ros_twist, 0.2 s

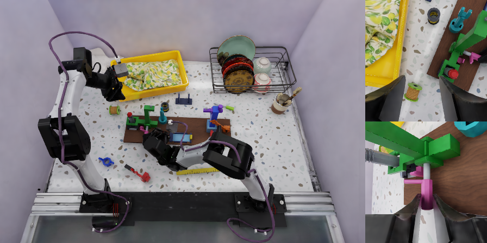R 281 159 43, 85 35 -39, -4 -70 -72, 16. L 412 254 197, 30 -68 -67, -93 -36 -6, 51. Camera -159 8 966, 49 -1 -87, 0 -100 1

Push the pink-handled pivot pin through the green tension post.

right_twist: {linear: {x: 0.026, y: -0.003, z: -0.001}, angular: {x: 0.00, y: 0.00, z: 0.00}}
right_gripper: {position: 0.000}
left_twist: {linear: {x: 0.000, y: 0.000, z: 0.000}, angular: {x: 0.00, y: 0.00, z: 0.00}}
left_gripper: {position: 0.051}
